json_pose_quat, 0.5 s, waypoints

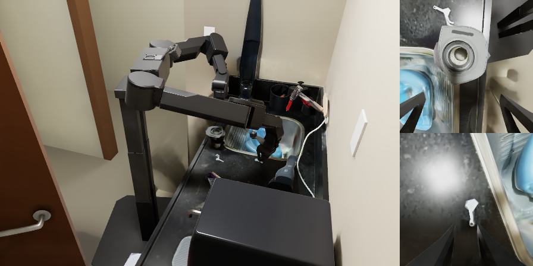R 620 -36 37, -23 17 -96, 61 79 -1, 28. L 394 143 161, -5 -20 -98, -97 24 0, 99. Base. Camera 399 -1186 959, -6 82 -56, 100 7 0
{"right": {"position": [0.620, -0.036, 0.037], "rotation": [0.136, -0.318, -0.937, -0.043], "gripper": 0.028}, "left": {"position": [0.394, 0.143, 0.161], "rotation": [0.083, 0.612, -0.784, 0.065], "gripper": 0.099}, "base": [0.000, 0.000, 0.000]}

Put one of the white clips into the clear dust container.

{"right": {"position": [0.621, -0.040, 0.021], "rotation": [0.117, -0.292, -0.949, -0.027]}, "left": {"position": [0.394, 0.142, 0.161], "gripper": 0.100}}
